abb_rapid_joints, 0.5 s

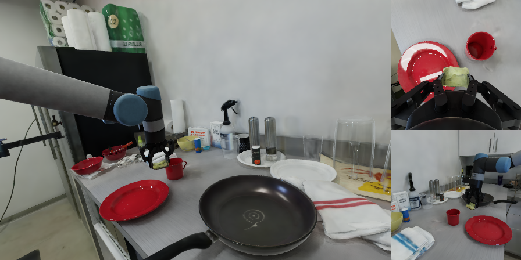R joints -193 -75 99 -116 -78 -83, 601 58 129, 7 20 -98, 94 -33 0, 53. Camera 272 -533 392, 66 71 -22, 70 -70 -14
MoveAbsJ [-192.5,-74.6,99.5,-116.2,-77.6,-83.0], vmax, fine, tool0;
g_MoveTo 52.6;

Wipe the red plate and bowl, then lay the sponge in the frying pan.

MoveAbsJ [-192.4,-75.4,100.8,-117.2,-77.6,-80.8], vmax, fine, tool0;
g_MoveTo 12.8;
